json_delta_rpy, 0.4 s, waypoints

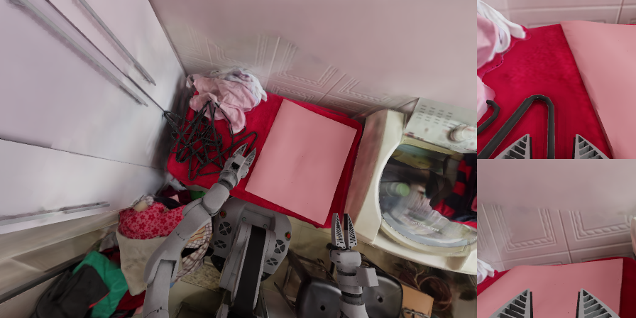R 528 -219 167, 95 27 -14, 23 -94 -25, 39. L 706 191 41, 80 -21 -56, -24 -97 1, 35. Camera 532 185 876, 13 5 -99, 30 -95 -1

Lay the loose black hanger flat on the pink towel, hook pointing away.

{"right": {"position": {"x": 0.0, "y": -0.1, "z": 0.1}}, "left": {"position": {"x": 6.3, "y": 0.1, "z": -5.3}, "grip": 0.25}}
